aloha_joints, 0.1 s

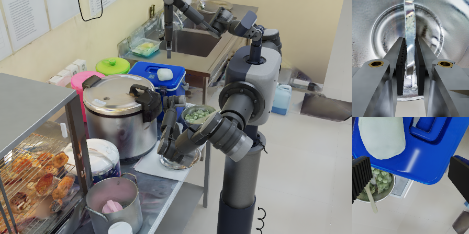R joints -13 56 56 -74 48 130 -10, 567 -468 428, 7 -14 -99, 43 -89 15, 73. L joints -123 -113 165 -64 -37 86 -123, 353 -99 66, -14 -16 -98, 73 -69 1, 9. Camera -258 1454 1426, 31 -76 -56, -93 -38 0
[-2.149, -1.969, 2.885, -1.112, -0.643, 1.505, -2.148, 0.12, -0.234, 0.972, 0.975, -1.295, 0.841, 2.261, -0.177, 0.97]

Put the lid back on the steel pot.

[-2.170, -1.965, 2.872, -1.161, -0.658, 1.553, -2.169, 0.00, -0.234, 0.972, 0.975, -1.295, 0.841, 2.261, -0.177, 1.00]
